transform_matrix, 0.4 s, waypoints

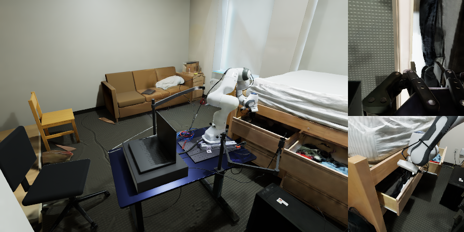R 615 191 754, 18 6 -98, 96 21 18, 38. Camera -906 -1042 1647, 38 82 -43, 91 -42 0
matrix: -0.222 0.959 0.176 0.615 0.975 0.215 0.059 0.191 0.019 0.185 -0.983 0.754; gripper: 0.038

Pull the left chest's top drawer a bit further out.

matrix: -0.229 0.960 0.159 0.600 0.973 0.226 0.038 0.187 0.001 0.164 -0.986 0.721; gripper: 0.087
